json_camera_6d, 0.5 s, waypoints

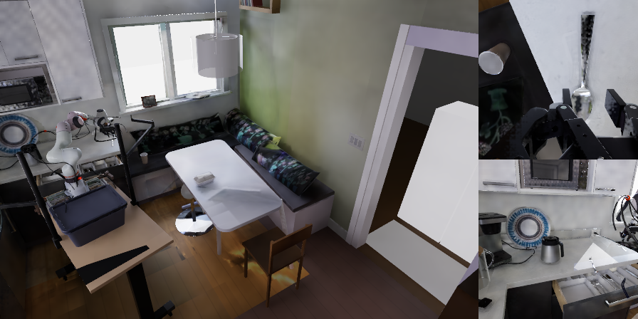R -1387 -253 3261, 1 70 72, -97 17 -15, 41. Camera 1583, 0 -85 -52
{"arm": {"position": [-1.387, -0.253, 3.261], "rotation": [0.226, 0.699, -0.679, -0.974, 0.168, -0.151], "gripper": 0.041}}

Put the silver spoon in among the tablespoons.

{"arm": {"position": [-1.395, -0.206, 3.308], "rotation": [0.250, 0.691, -0.679, -0.968, 0.177, -0.177], "gripper": 0.042}}
